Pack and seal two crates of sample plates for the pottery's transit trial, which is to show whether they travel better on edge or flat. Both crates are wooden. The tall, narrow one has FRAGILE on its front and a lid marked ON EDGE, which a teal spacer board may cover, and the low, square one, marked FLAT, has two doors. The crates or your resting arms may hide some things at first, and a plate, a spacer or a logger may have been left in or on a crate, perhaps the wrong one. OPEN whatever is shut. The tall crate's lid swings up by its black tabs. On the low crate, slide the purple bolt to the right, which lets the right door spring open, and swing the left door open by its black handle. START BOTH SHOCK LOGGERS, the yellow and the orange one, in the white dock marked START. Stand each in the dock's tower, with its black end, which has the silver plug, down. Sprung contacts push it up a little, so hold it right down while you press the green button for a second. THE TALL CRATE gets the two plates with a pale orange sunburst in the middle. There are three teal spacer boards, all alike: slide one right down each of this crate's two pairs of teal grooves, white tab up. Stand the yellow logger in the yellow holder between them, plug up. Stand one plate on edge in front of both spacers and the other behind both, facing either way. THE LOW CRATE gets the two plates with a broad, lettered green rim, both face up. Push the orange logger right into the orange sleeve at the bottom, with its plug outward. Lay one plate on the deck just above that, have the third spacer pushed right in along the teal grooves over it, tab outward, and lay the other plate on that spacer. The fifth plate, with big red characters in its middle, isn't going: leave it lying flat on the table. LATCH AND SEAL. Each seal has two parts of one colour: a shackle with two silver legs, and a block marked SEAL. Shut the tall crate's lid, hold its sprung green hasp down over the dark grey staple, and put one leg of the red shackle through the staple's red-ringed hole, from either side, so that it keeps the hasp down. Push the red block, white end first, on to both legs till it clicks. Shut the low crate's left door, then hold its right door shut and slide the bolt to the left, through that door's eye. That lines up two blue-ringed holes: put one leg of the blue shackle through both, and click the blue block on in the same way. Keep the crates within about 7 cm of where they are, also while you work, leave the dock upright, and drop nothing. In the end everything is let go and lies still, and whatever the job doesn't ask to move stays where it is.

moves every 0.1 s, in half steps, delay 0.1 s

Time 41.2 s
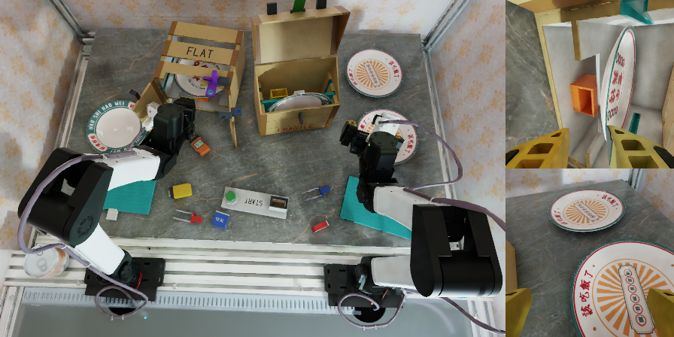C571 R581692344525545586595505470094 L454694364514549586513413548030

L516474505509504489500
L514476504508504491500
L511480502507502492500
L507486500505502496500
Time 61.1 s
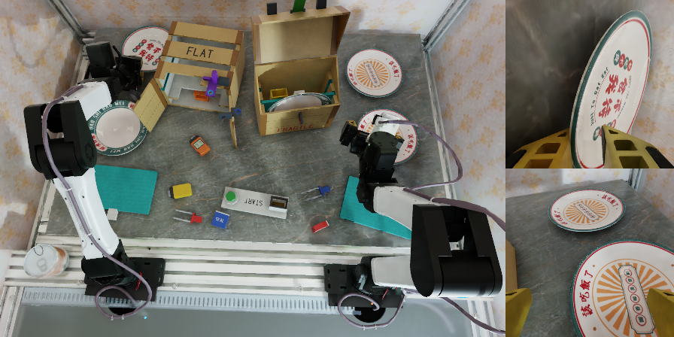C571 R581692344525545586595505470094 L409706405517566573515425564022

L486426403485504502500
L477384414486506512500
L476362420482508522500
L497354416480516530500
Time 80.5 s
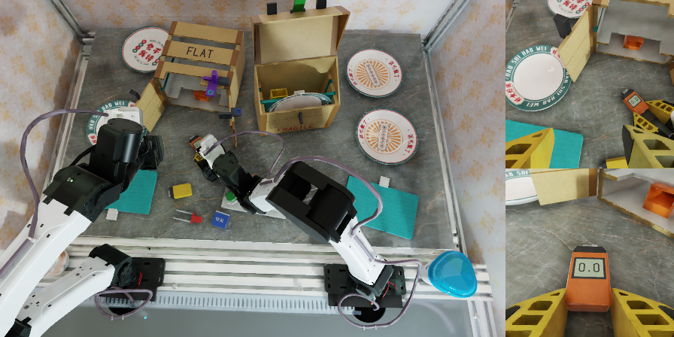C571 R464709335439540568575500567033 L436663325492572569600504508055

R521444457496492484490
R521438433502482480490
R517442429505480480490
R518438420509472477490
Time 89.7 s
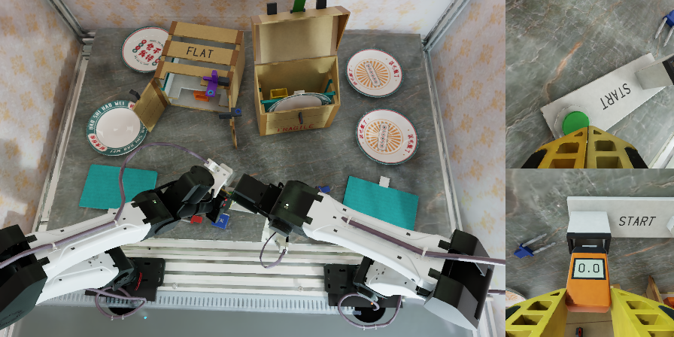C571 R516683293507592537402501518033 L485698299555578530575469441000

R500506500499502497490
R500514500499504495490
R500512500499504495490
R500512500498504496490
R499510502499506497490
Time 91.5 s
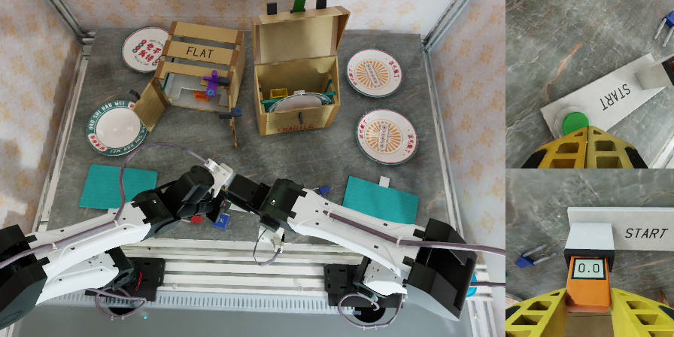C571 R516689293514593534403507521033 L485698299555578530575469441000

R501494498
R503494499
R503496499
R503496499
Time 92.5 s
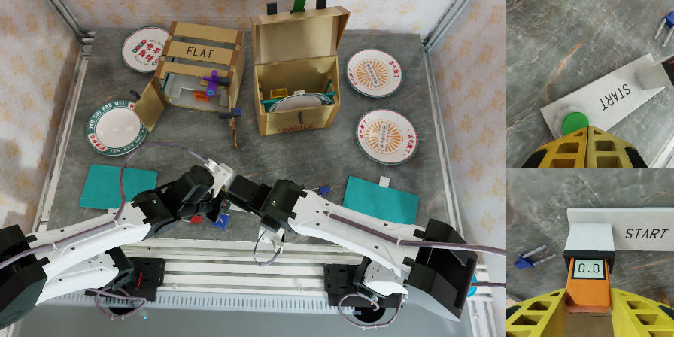C571 R516690293512593534402505521033 L485698299555578530575469441000

R501538498507490509490
R500524500504492505490 L498508508501498498500
R498512499504494505490 L498514515503496495500
R500510500502494504490 L497518517503496495500
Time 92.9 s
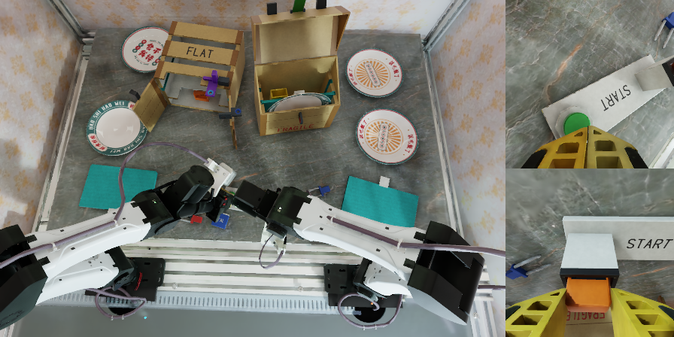C571 R517694293509593536402502519033 L486697300556577531575469441000

R500512500 L493532503
R500514500502496504490 L491540492
R498514499 L490542489497502505500
R499512502500500500490 L490540489496502507500
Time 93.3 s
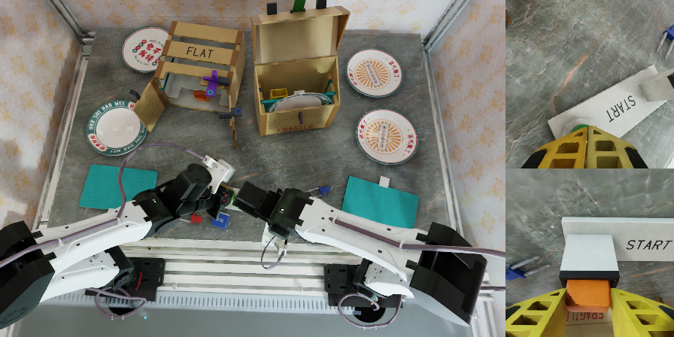C571 R517695293508592537402501518033 L486698302558574534575468442000

R499512502 L491540488496502507500
R499514502 L489536487496502507500
R499514502 L489532487496502507500
R499512502 L489528487497502505500
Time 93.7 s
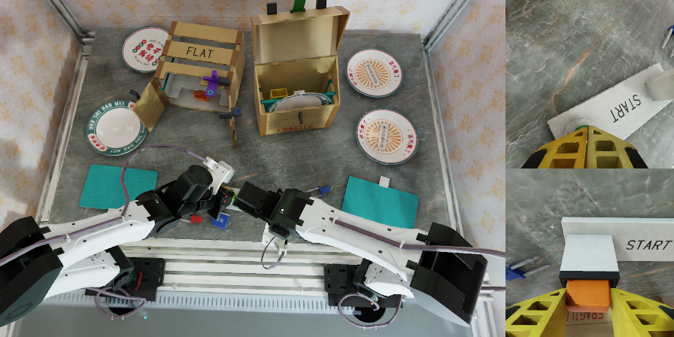C571 R517695293507592537402501518033 L486700303557575534575468442000

R499512502 L489526487497504505500
R499514502 L489528487496504507500
R500514500 L489528487496504507500
R500512500 L489526487496502507500
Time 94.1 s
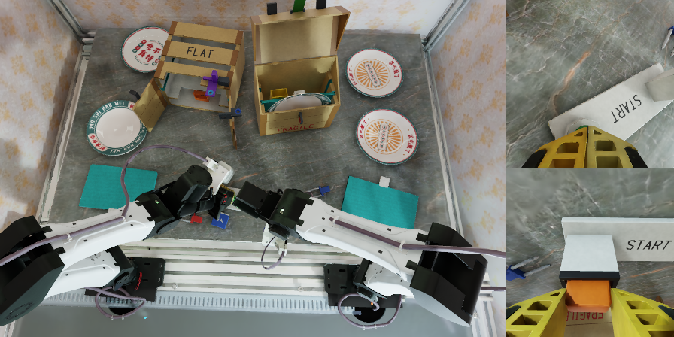C571 R517695293507592537402501518033 L486701303558574534575468442000

R500512500 L489522487496502507500
R500512500 L489518487496502507500
R500512500 L490516489494502506500
R500512500 L490516489494502506500
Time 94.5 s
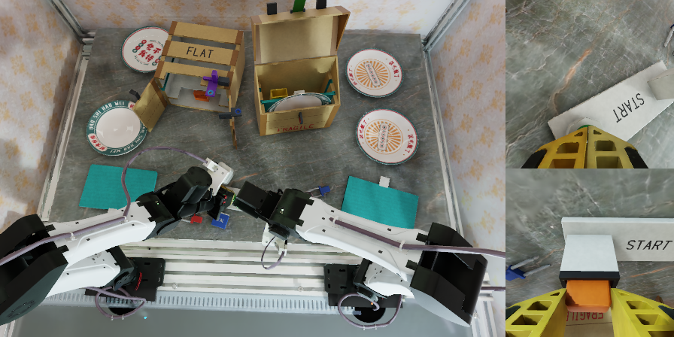C571 R517695293507592537402501518033 L486702302558574534575468442000

R500512500 L490516489494502506500
R500512500 L490514489494500506500
R500512500 L490514489494500506500
R500514500 L490514489494500506500
R500512500 L491514492494500506500
R500512500 L491512492495500504500
R500512500 L492512493495500504500
R504520498498502496490 L493514491495500504500
R508526495 L493518491495500504500
R507524497 L492516493495500504500
R507524497 L492516493495500504500
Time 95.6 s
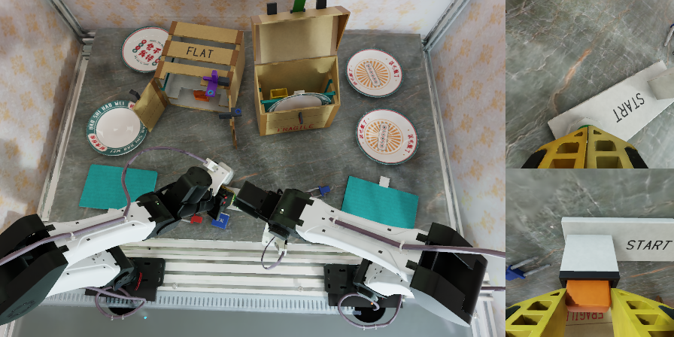C571 R517695293507592538402501518033 L486702302558574534575469441000

R507524497 L492516493494500506500
R507524497 L493516491495500504500
R507524497 L493516491495500504500
R507524497 L492516493495500504500
R507524497 L492516493494500506500
R507524497 L492516493494500506500
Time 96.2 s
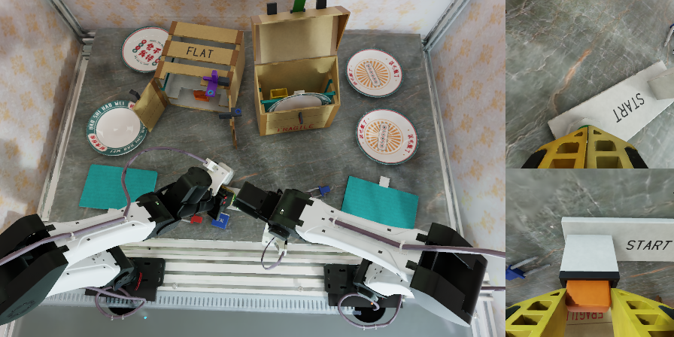C571 R517695293507592538402501518033 L486702302558574534575469441000

R507524497 L493516491494500506500
R507524497 L492516493494500506500
R510494495 L492516493494500506500
R514466492498500496490 L492516493494500506500
R514458492 L493516491494500506500
R518430490498498496490 L493516491494500506500
R522408487497498493490 L492516493494500506500
R509390489491498504490 L489482491493500508500
R496382488485498517490 L487448490492500509500
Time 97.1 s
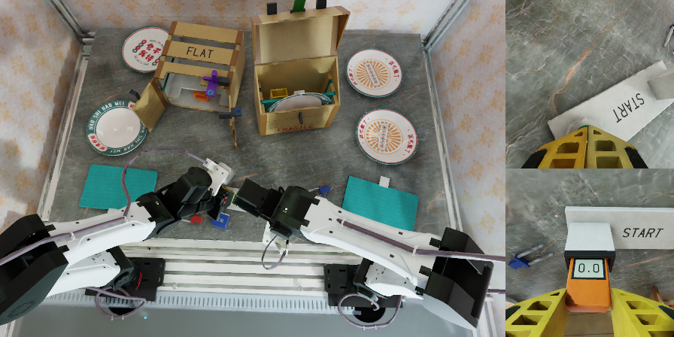C571 R517687293507592538402500518033 L486702302558574534575469441000

R488406488477500526490 L488420493505502508500
R488432486473504530490 L497394505522502499500
R490458482470504526490 L511384521534502490500
R481462481466504533490 L520384526547508484500
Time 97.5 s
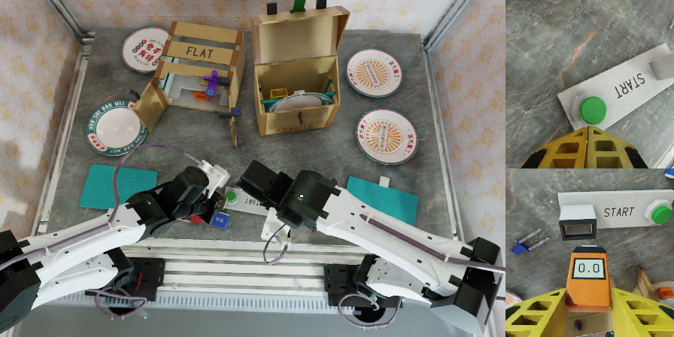C571 R515675294498595532402491520033 L480698298551580531577473442000

R472456485464506541490 L524386526557514478500
R463454492462508545490 L523382521566518476514
R459456491459508545490 L519384516566520476512
R456454492459508548490 L523378516568520473527
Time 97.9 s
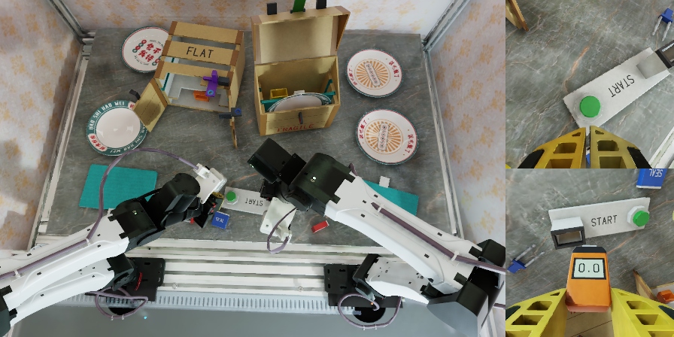C571 R513672295482597516407478529033 L478691297555573541570486430013

R457454490458510547490 L528368519569520471517
R455450494458512550490 L527366516570520470521
R451442496461512553490 L527362514570520470512
R447438503463512557490 L524362510571520468519
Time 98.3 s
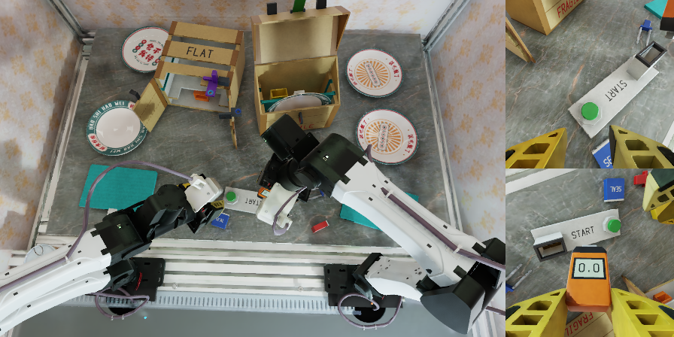C571 R510668296467594504413468539033 L478684295562562548562500422037

R444432508467512559490 L525358506571522468513
R443430510467512559490 L519356507569522467508
R442428512467512559490 L515350509570522465500
R445436509465512558490 L514348504570522465500
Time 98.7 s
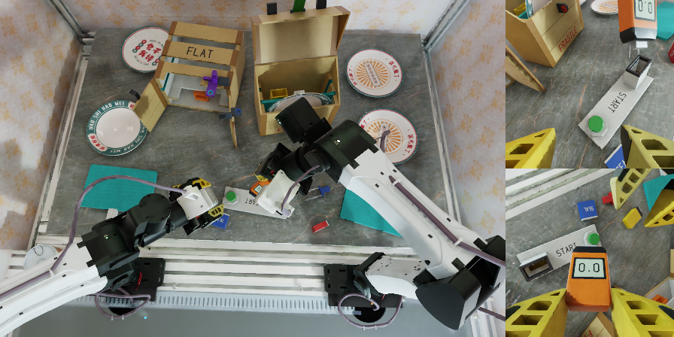C571 R507664297449586493424459551033 L478676294570548554552517417053

R449444507461512558490 L513348498571524463500
R453440509461512558490 L511350493568524464500
R454440507461512558490 L508350491567524463500
R460442504466510552490 L508362491556518466500
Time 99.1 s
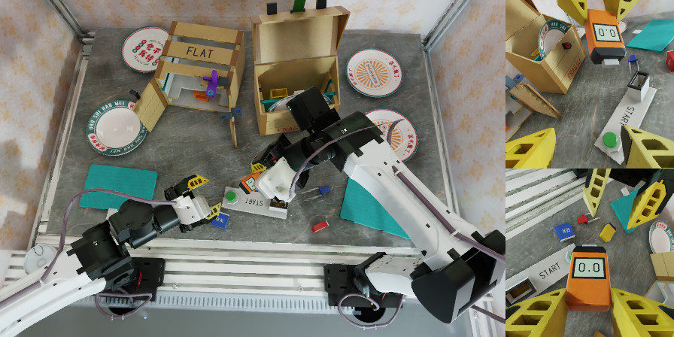C571 R503660300432572486438454564033 L478668293577532555544535417053

R466444503472508546490 L507374492547514468500
R470444503480506541490 L506388494539510470500
R475444503485504537490 L502394497535508470500
R480448502488502532490 L501398498530506469500
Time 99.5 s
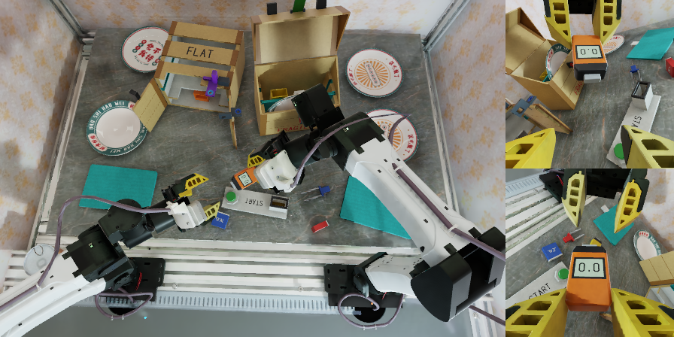C571 R500657301421559483449453572033 L478663293581524553540544419053

R485454502488502528490 L505404496526506469500
R486462503487502525490 L511410493522508471500
R488466504488502523490 L511414493521508473500
R489466503490500520490 L510410492521506473500
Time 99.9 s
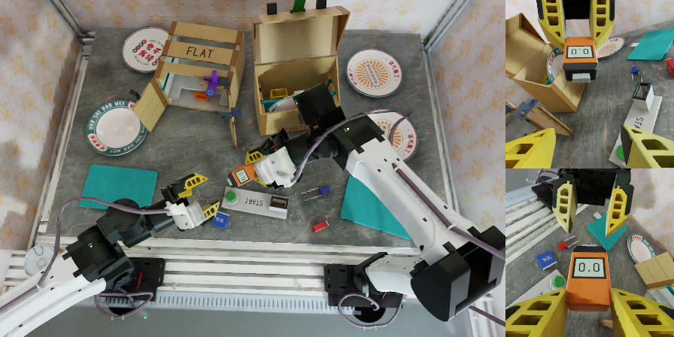C571 R499655302417553482454454576033 L478662293582523553539545420053

R490468501493500519490 L509408493522506471500
R491468499494498517490 L508408495522504471500
R491470499494498517490 L507408497522504471500
R491468499497498517490 L507408497522504471500
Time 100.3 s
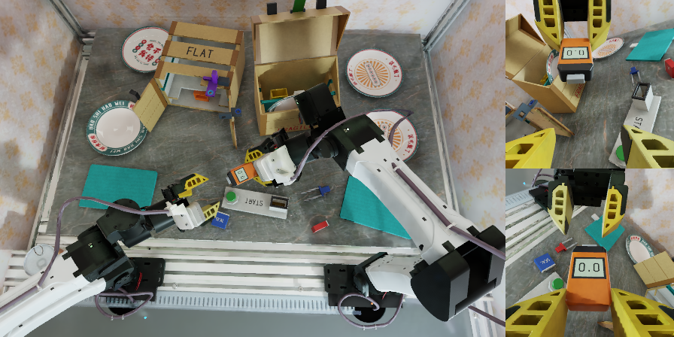C571 R499655302416552482456454577033 L478662292582523552539545420053

R494472499496498514490 L507408497522504471500
R495478497498498511490 L507412497521504473500
R498484496499498509490 L505424499516502477500
R498488499 L503436499514502480500
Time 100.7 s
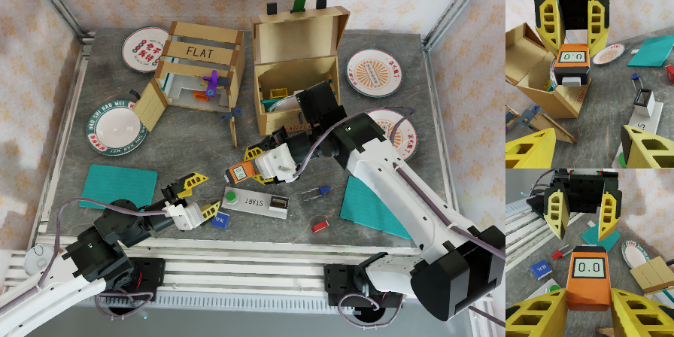C571 R498652302414547481458454578033 L479659292584517552540546421053

R499492497 L503448499511500486500
R501496498 L503464499506500490500
L502482501503500495500
L499496502
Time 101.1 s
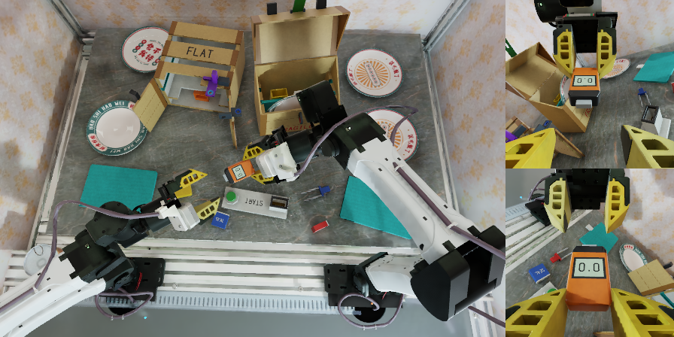C571 R497651302413545480459453578033 L479652292585508552542548423053

hold
L499506502
L499506502
L500506500
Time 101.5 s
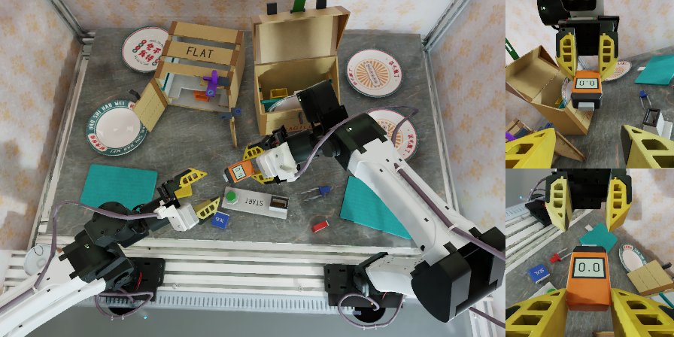C571 R498651302412544481459452578033 L479651292585507552543548423053

L500506500
L500506500
L499506502
L500504500
L500504500
L500504500
L500504500
L501504498
L517486510505498499500
L533466522512496496500
L544464529514496497500
L543468530515496495500
L530472527515494495500
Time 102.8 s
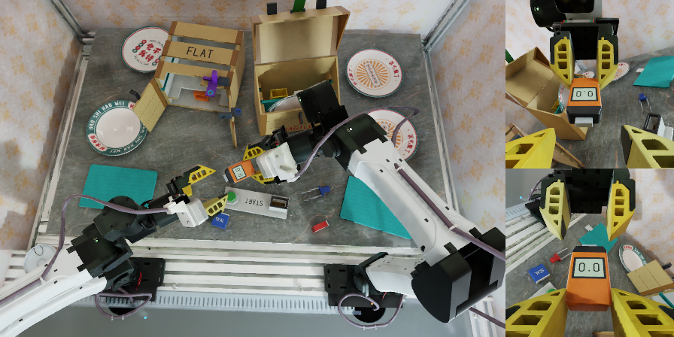C571 R498651302412544481459452578033 L484651294586509550541548422053

L518474520513494494500
L512476514513496494500
L510480511510498495500
L510490511508498498500
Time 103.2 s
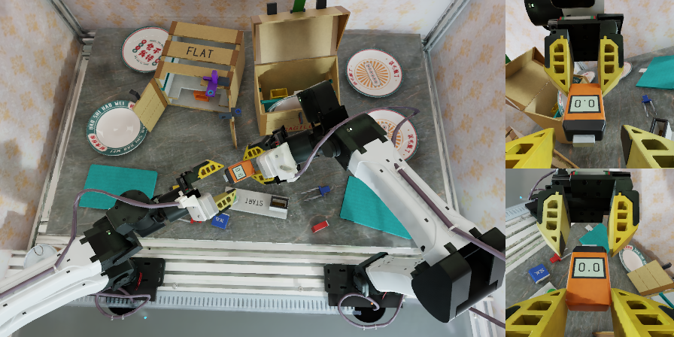C571 R498651302412544481459452578033 L488651296586508551541549423053

L510496511507498500500
L512498512507498500500
L513498510507498500500
L509494508507498500500
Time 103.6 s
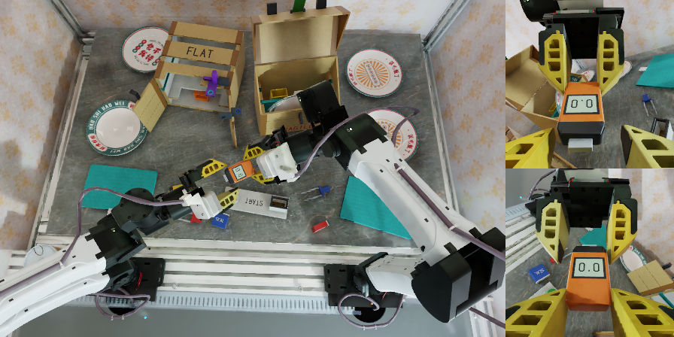C571 R498651302413544481459452578033 L489653297586510551540549422053

L506488506508498498500
L502484504508498498500
L502486504508498498500
L502486504508498498500
L502488504508498498500
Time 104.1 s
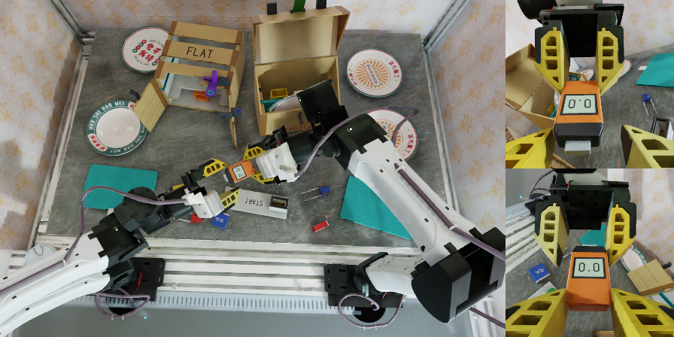C571 R498651302413545481459452578033 L490653297586510551540549422053

L502488504508498498500
L502492504
L501494503
hold
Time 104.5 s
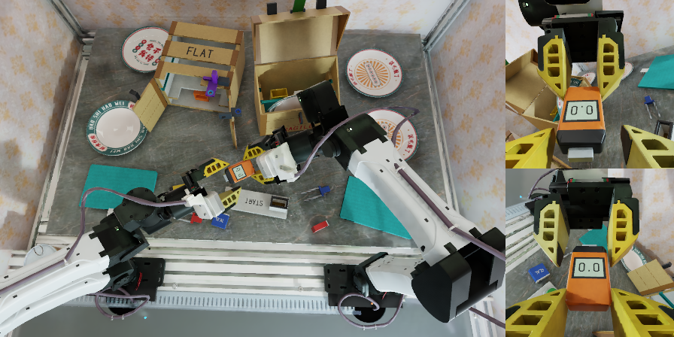C571 R498651302413545481459452578033 L490652297586508551540551424053

hold
hold
hold
hold
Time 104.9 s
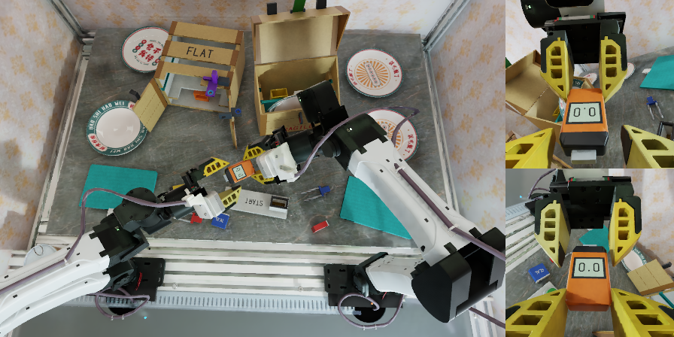C571 R498651302413545481459452578033 L490652298585507551541551425053

L500502500497500501460
L500504500497500501460
L500502500499500502465
L500504500499500502468
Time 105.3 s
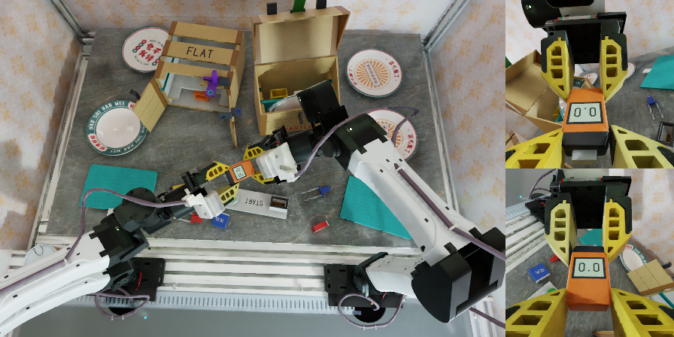C571 R498651302413545481459452578033 L490651298585507552541551425034

L500504500499500502468
L500502500499500502468
hold
hold
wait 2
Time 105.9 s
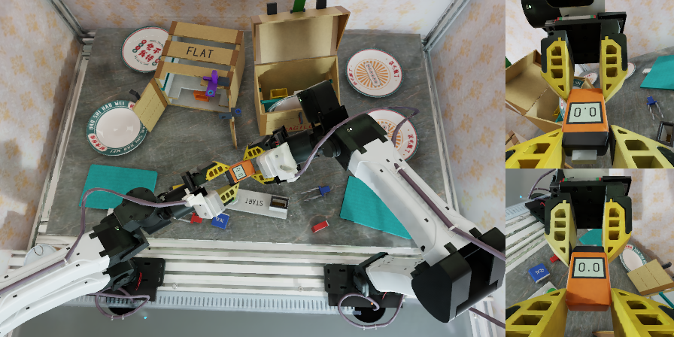C571 R498651302413545481459452578033 L490651298585507552541551425034

hold
hold
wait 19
R500500500501500498514
R500500500501500498510
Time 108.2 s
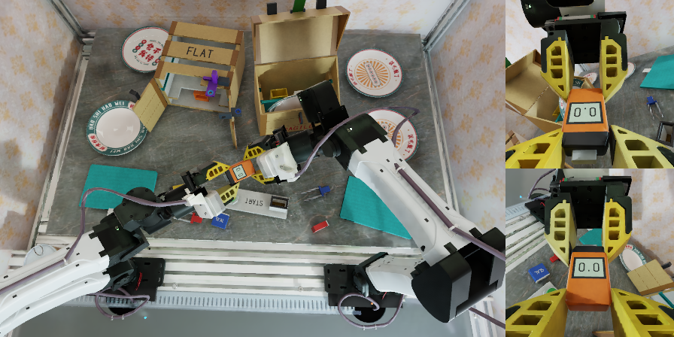C571 R498651302413545481459452578033 L490651298585508552541551425034

R500500500501500498509
L500496500
L500492500
L500490500
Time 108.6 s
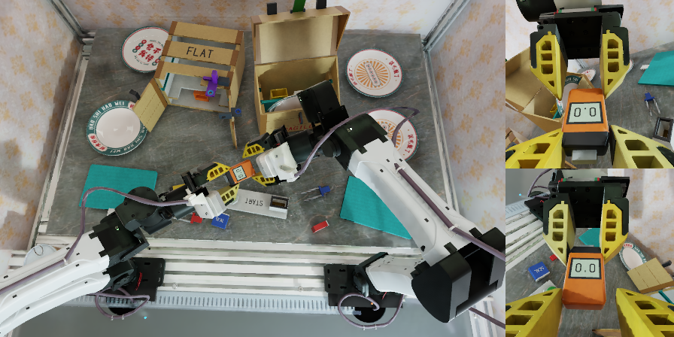C571 R498651303413546482459452577043 L490653298585510551540551424034

R520490502496496500500 L500490500
R540486503492494498500 L500490500
R556464512499502502500 L485510514493492491490
R562450521503512507500 L472532527482482487490
R557462511496524507500 L454550542476474481490
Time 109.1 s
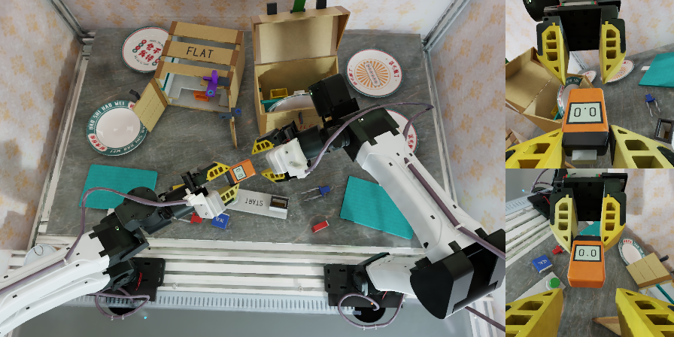C571 R504649305414548484459452578043 L490653298585509552541550424034

R551466505490532508500 L441560556471466478490
R545478499484538507500 L439556563474462477490
R541496509478542505500 L439548566478462475490
R528504519482536503500 L452534553483470478490
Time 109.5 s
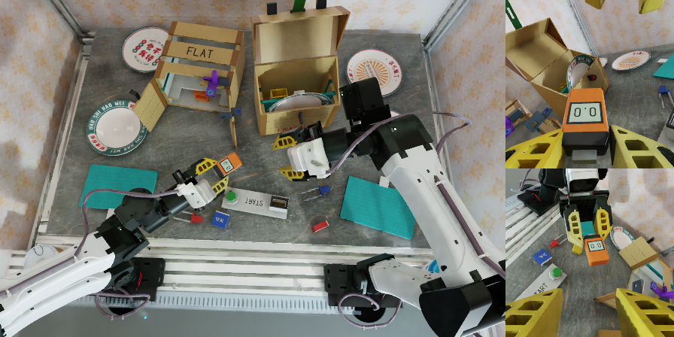C571 R513646304412547496472455585043 L482662305577510563556539427034

R529508525483536501500 L451532554486470477490
R533510527484540500500 L450530556488470477490
R533508527487538499500 L452532553489470479490
R528504524491532499500 L451538554488470481490
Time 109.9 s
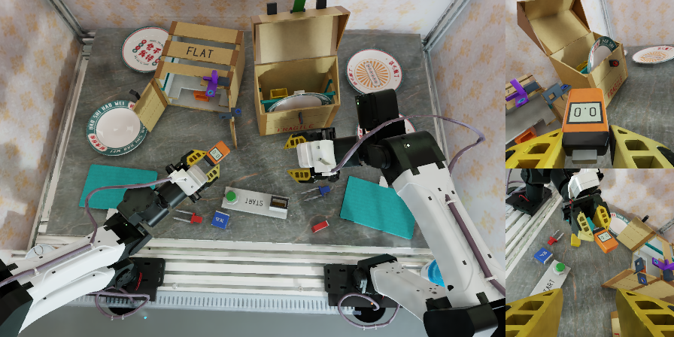C571 R518648305412548506487464592043 L476669314567510574569529434034

R523504523495526501500 L453536556491470480490
R522508522496522500500 L450540556490468482490
R516506519499516502500 L451540562490468482490
R508498519502510501500 L457530568491468480490
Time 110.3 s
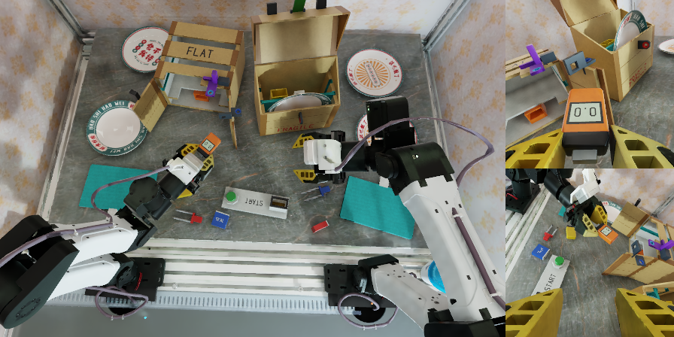C571 R522649306414549514497469595043 L470677323556514582579522442034

R504498516503506502500 L460526574491468480490
R502496515503506502500 L465524577493468480490
R502496515505506503500 L465530574492466481490
R502496515505506503500 L460546570489466484490
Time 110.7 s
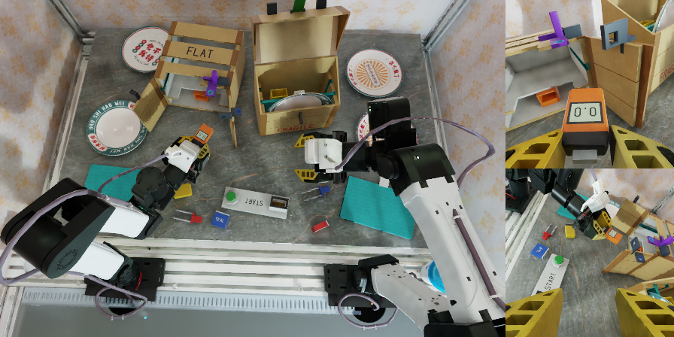C571 R522649306414550515499470595043 L465685333544517588587515453034

R502496513504504500500 L465536551491472488490
R501496510 L464536556492472486490
R501498505 L464540560492470486490
R501498503 L460554570489466487490
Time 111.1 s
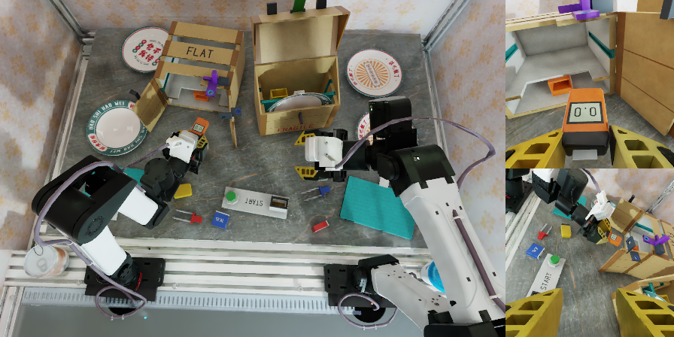C571 R522649307414549517501468595043 L462691342534520592593510464034

L461566565485468491490
L464570556483472494490
L468568546481476496490
L471572536478480498490
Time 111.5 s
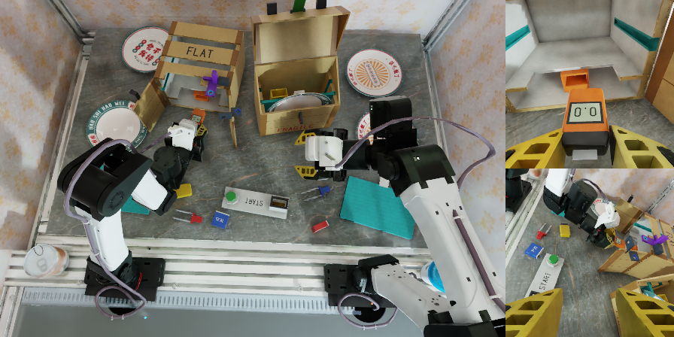C571 R522649308415549518501468595043 L459698352523522595597505476034

L473566521479484499490
R498496499501498503500 L480548518484488500490
R498496499 L484536516488490500490
R497494498 L489526519493492500490
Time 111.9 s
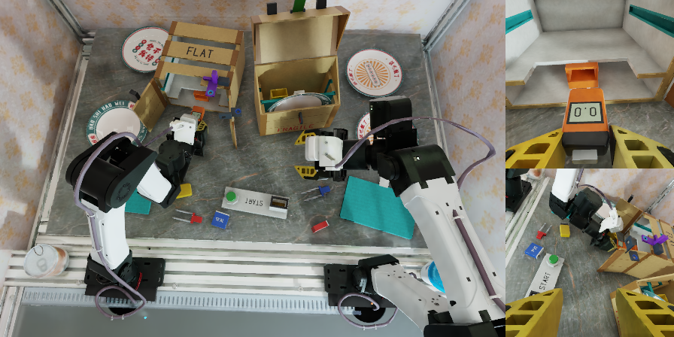C571 R522649308415549518501468595043 L458701357519525595598503480034

R496494495500498504500 L487524518493492500490
R496492495 L486528515493492500490
R496492495500496504500 L486530515493492500490
R494492494499496506500 L486530515493494500490
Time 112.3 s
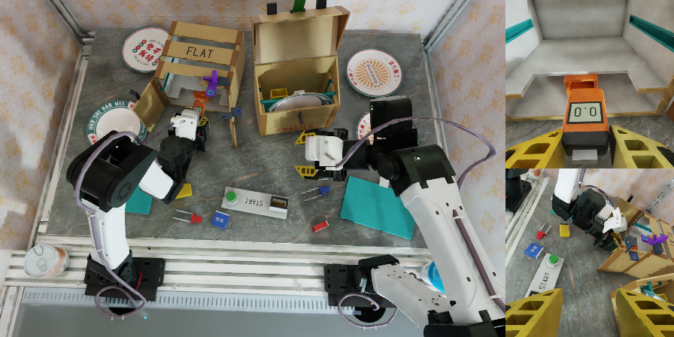C571 R522649308415549518501468595043 L459699360518522596598502481034

R494490494500496507500 L486528515493494500490
R494490494500496507500 L485528510493494500490
R494492494499496506500 L485532505492494502490
R496492495 L485534502489494503490
